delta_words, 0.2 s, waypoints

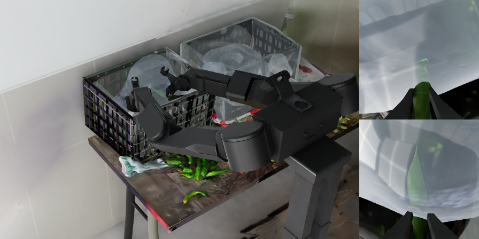R -44 1382 1865, -49 81 32, 56 1 83, 14. L -170 1379 1775, -15 83 53, 96 0 26, 19. Camera 1552, 0 63 78, 100 0 0

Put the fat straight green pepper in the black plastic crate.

R close 4 L tipaway 0 close 3
